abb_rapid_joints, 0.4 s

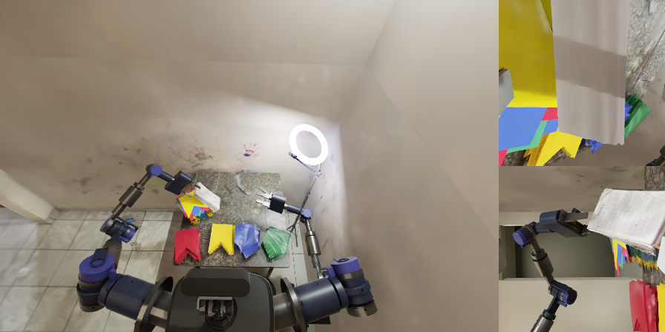R joints 109 -77 -81 -73 99 66 4, 554 -140 238, 34 94 -1, 0 -1 -100, 85. L joints 36 56 -54 -68 -85 81 -51, 618 285 198, 1 -64 -77, 34 -72 61, 84. Camera -96 -66 1356, 63 -1 -78, 1 -100 2
T_ROB_R: MoveAbsJ [109.3,-77.5,-81.4,-72.6,98.6,66.2,3.9], vmax, fine, tool0;
T_ROB_R: g_MoveTo 84.9;
T_ROB_L: MoveAbsJ [36.4,55.9,-54.5,-67.5,-85.2,81.4,-51.0], vmax, fine, tool0;
T_ROB_L: g_MoveTo 83.8;

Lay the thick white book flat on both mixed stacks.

T_ROB_R: g_MoveTo 83.5;
T_ROB_L: MoveAbsJ [36.5,56.2,-54.3,-67.5,-85.0,81.1,-51.3], vmax, fine, tool0;
T_ROB_L: g_MoveTo 84.2;
